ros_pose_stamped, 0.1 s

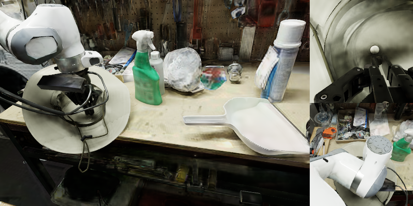R 443 -194 26, 0 0 -100, -1 100 0, 14. Camera -21 -613 430, 77 28 -57, 28 -95 -9
pose: {position: {x: 0.4426, y: -0.1937, z: 0.0259}, orientation: {x: 0.003, y: -1.000, z: 0.001, w: 0.002}}
gripper: {position: 0.0139}

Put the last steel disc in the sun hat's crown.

pose: {position: {x: 0.4438, y: -0.1933, z: 0.0277}, orientation: {x: 0.005, y: -1.000, z: -0.001, w: 0.001}}
gripper: {position: 0.0000}
